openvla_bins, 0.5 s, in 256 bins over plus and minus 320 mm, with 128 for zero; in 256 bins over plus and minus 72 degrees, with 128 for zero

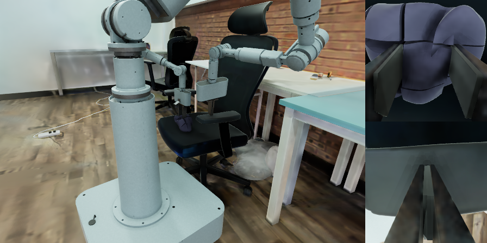R 144 -48 1105, 3 81 59, 92 -25 29, 0. L -2 -38 1439, 0 93 38, -52 -32 79, 43. Camera 1066, 0 -92 -38

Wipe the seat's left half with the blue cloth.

128 128 128 128 128 128 0 128 128 129 128 129 128 222
